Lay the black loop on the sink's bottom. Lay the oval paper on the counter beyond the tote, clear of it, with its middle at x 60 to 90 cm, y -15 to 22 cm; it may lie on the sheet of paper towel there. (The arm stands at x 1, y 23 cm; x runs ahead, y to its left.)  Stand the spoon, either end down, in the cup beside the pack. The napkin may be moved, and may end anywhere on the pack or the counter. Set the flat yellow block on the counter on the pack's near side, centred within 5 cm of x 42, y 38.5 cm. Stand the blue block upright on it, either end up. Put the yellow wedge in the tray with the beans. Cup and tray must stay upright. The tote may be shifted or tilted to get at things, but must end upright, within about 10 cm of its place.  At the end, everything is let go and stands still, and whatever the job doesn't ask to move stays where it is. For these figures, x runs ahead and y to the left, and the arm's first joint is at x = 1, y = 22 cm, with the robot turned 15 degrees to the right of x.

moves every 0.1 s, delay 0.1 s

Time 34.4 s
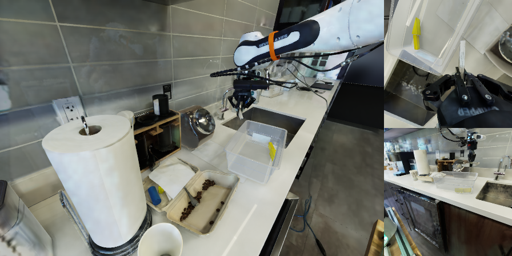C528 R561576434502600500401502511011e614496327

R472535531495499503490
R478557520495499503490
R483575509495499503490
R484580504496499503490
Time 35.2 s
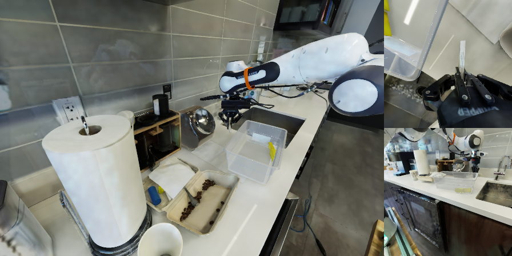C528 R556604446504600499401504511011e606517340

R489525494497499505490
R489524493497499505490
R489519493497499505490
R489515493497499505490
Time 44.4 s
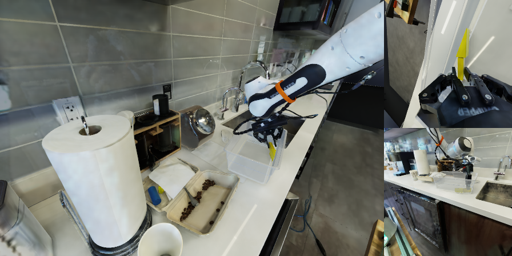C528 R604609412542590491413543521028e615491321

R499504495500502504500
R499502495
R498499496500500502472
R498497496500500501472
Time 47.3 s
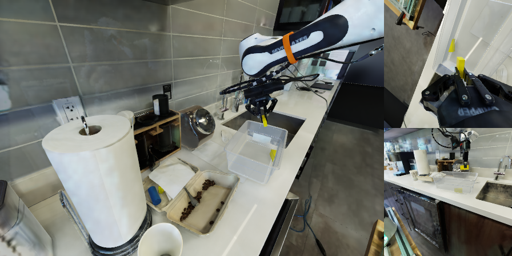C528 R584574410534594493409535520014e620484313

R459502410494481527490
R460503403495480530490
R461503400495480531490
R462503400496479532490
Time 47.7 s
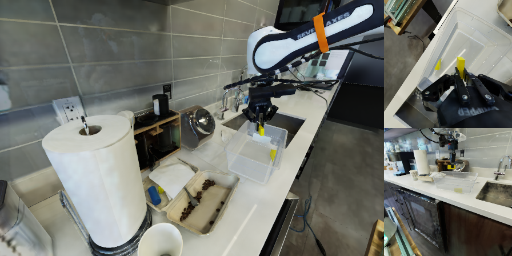C528 R570574387513599490401514503014e630477300

R463503401496479532490
R463503403497480532490
R462503405497480532490
R462502407497480532490
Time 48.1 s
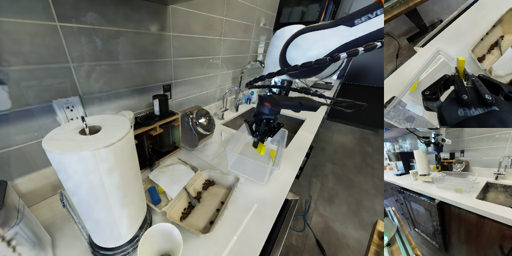C528 R558575358487598484403484483014e644473286

R461502408497481532490
R461502410497482532490
R463511416498483529490
R466519422499485526490
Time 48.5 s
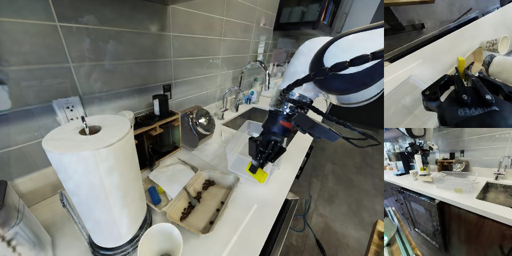C528 R545577329463589474417456467014e656473279

R475537439500489520490
R481551455500492515490
R489561474501496509490
R492568488501498505490
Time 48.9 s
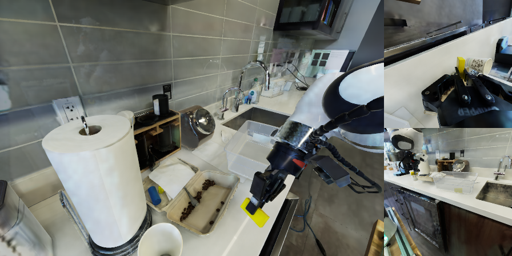C528 R538587308449579467431439460014e657474281

R493558498
R492547504
R491528508503500500490
R488512510503500501490
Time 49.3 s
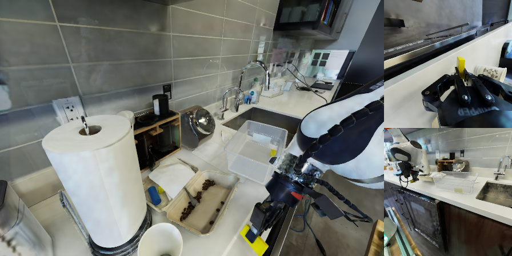C528 R540604303449578465433438460014e646473285

R486503511503500502490
R487499510503500503490
R488499509502501503490
R490499509502501503490
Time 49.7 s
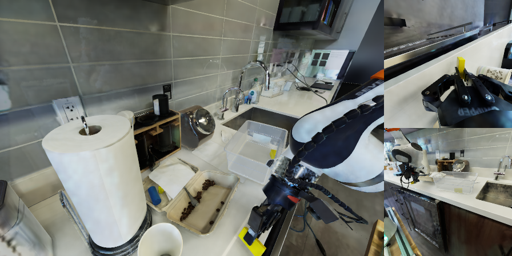C528 R539606303449579466433439459014e642473286

R492501507
R494502505
R497502503
R498501501
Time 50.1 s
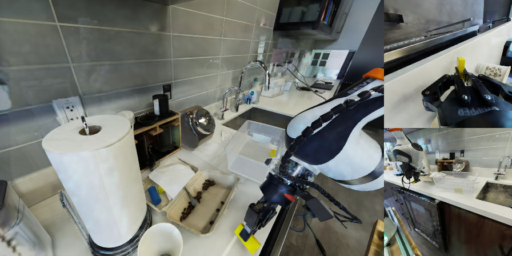C528 R537606305447578467434438459014e640473287

hold
hold
hold
R501499499
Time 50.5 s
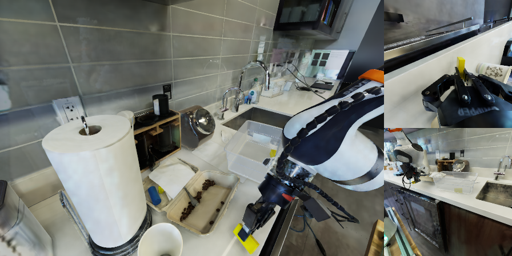C528 R536606306447578467434438458014e639473287

R501499499
R501499499
R501499499
R501499499
R501499499
R501499499
R501499499
R501499499
R501499499
R501499499
R501499499
R502502499
R502505499
R502508499
R502511499
R502513500
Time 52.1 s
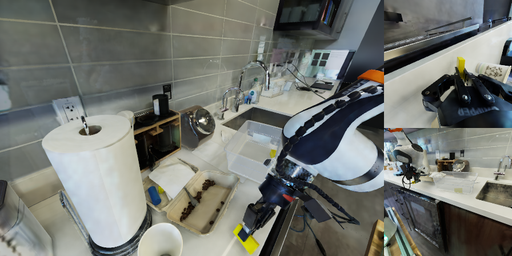C528 R536606305446578467434437459014e639473287

R501516500
R501514500500499498514
R500512501500499498509
R499508501500499498509
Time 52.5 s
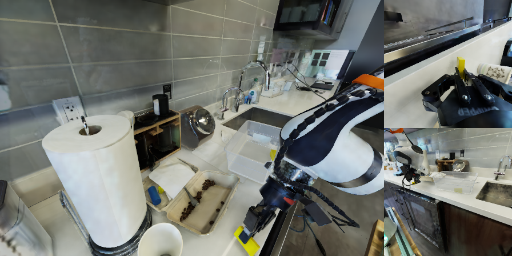C528 R537608305446578467434437459018e637473287

R498506501
R497505501
R497505501
R497505501
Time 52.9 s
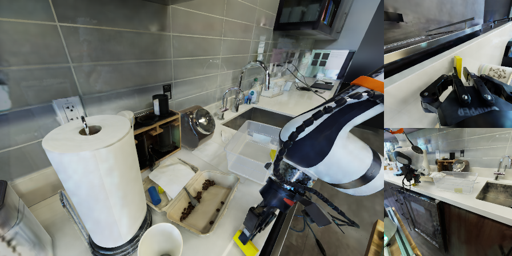C528 R537609305447578467434437458022e637473287

R497504502
R498503502
R498501501
R501497501500500500512
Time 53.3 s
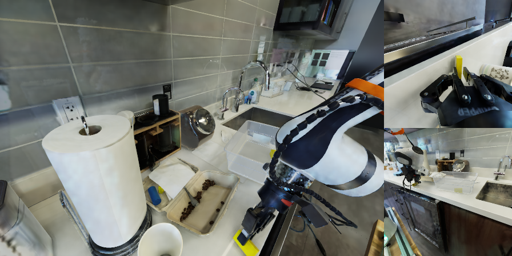C528 R536610306448579467433438458022e635474287

R503494501500500500512
R508488503499500500515
R512483505499500500507
R518471509499501500505
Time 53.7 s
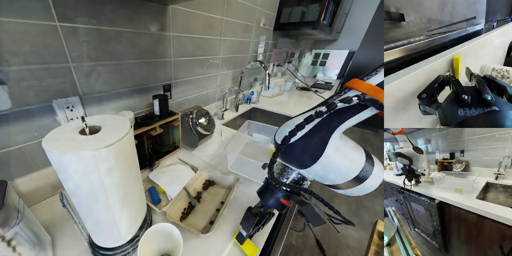C528 R536610306448579468433439457038e635474287

R524460510
R521445510501503500500
R517433507504504499500
R503428506508506497520
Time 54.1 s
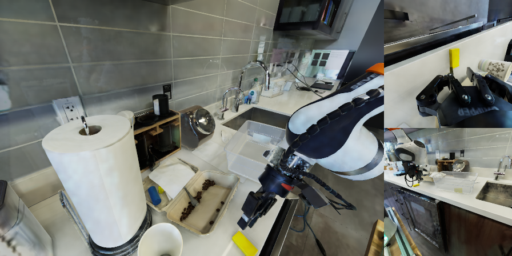C528 R538602312450581470432441456041e644473286

R492429506512508495520
R472444511516510492518
R454458519520512489509
R446474524520513489500
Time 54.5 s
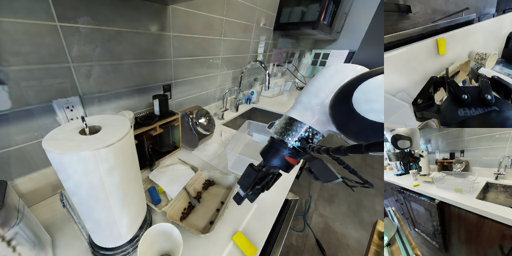C528 R532582315452586484427450453061e655473279

R443486526519512490500
R454497524514510492500
R465501522510508494500
R479502517506506497500
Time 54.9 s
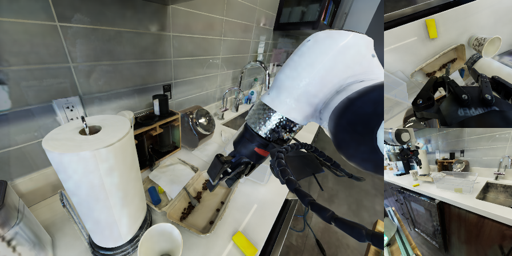C528 R518575319459591504419466452061e645473276

R489500513503505499500
R496499509502504499500
R500497507502503500500
R502497505503502500500
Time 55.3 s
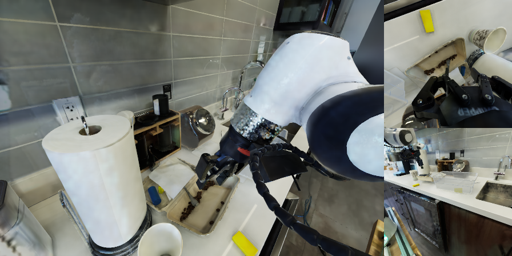C528 R513576321461592507417469453061e639473278

R502497504502502500500
R502498504
R502498503
R502498502
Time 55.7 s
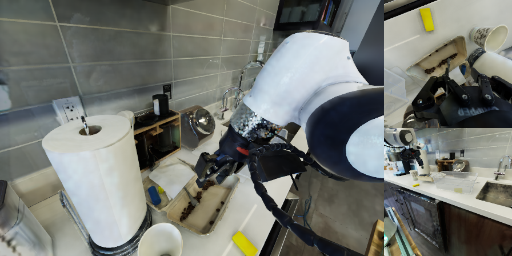C528 R513576322461592509417469454061e639473278

R502498500
R502498499
R502498499
R502499499
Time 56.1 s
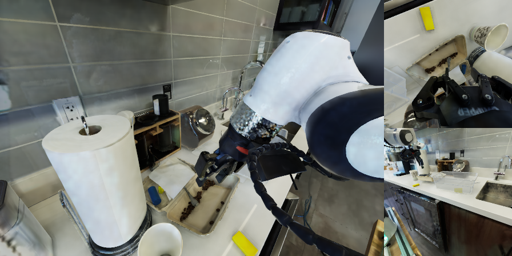C528 R513576323461592509417469454061e639473278

R503500499
R503501499
R503502499
R503502499
R503502499
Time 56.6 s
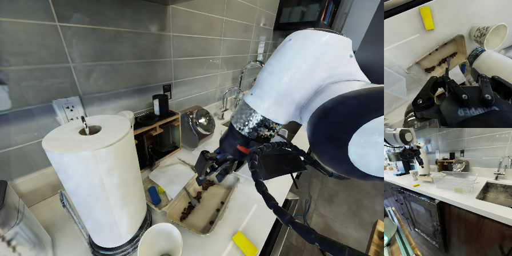C528 R513575323461592510417469454061e639473278

R502501499
hold
hold
hold
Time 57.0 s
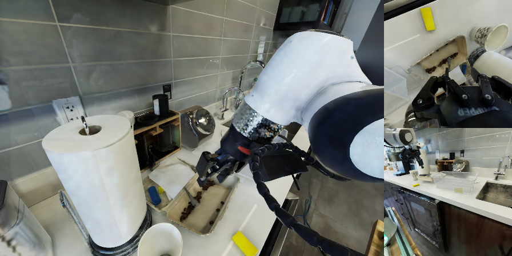C528 R514576322461592510416469454061e639473278

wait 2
R490503504501498500460
R481506509501496501460
R458515520502492502460
R436523530503488503460
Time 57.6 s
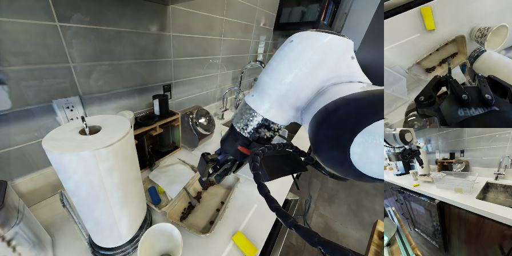C528 R513576323461591510417469453044e638473279

R418532539503484503464
R408540545502483503474
R414548542501486503483
R423553537501490502493
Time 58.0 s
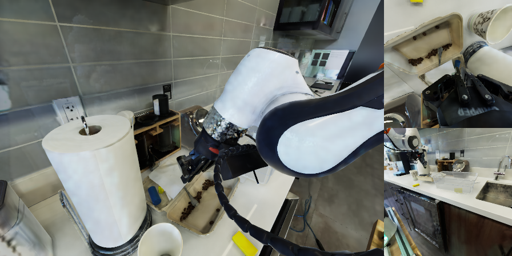C528 R496581330456590507425468442007e623477289

R440549527501493501500
R454541519501495501500
R468526512501497501500
R478514508501497501497
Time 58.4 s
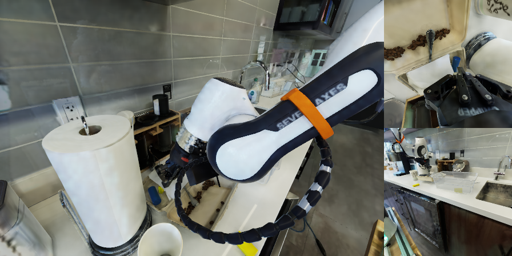C528 R481594336455589505428467438004e608485300

R485506506
R488503505
R490504505
R491505504
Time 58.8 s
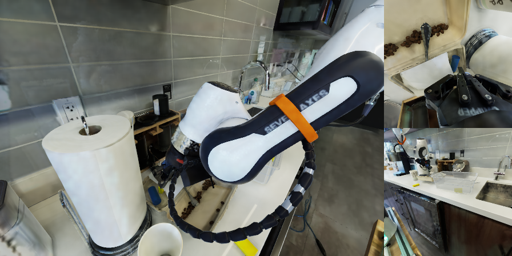C528 R479595337454589504429467438001e605487301

R493506504
R495506503
R497504502
R498501501
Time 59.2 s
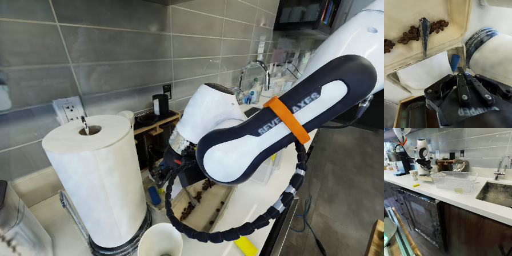C528 R477597337454589504430467436001e603488302

hold
R501498500
R502498500
R502499499
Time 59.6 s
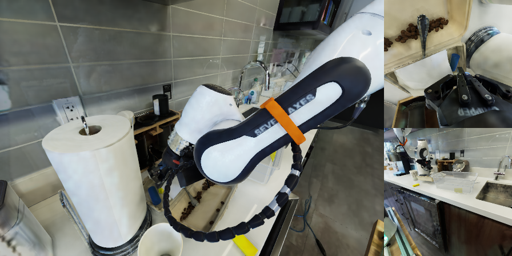C528 R476597338454589504430467436001e602489302

R502499499
R500503498503500502500
R498507496505500504500
R496513494507499506500
R496518492507500507500
R498520493504501505500
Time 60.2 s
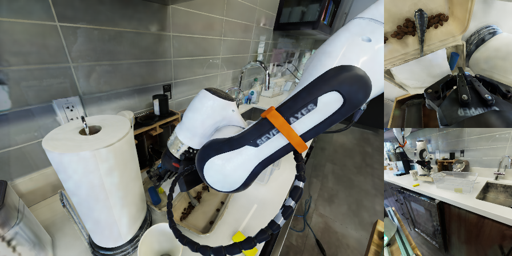C528 R474598337451587508433468433001e601489302

R500519495502502504500
R502516497500502502500
R503514499
R503509499
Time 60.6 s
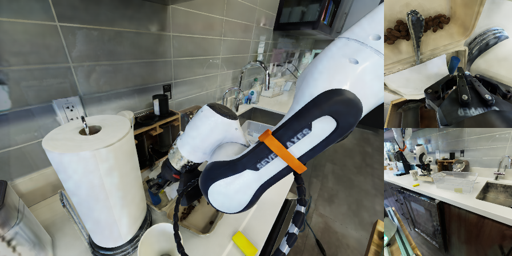C528 R473603336448585510435468431001e598491301

R503506499
R503503499
R503502499
R506502498500502501539
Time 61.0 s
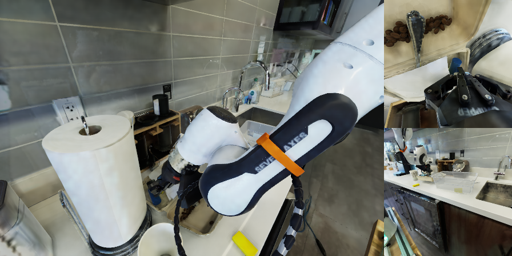C528 R473605336448585510435468431001e598492302

R510502497500502501539
R514502496500502501537
R516501495499502501527
R512502496499502500519
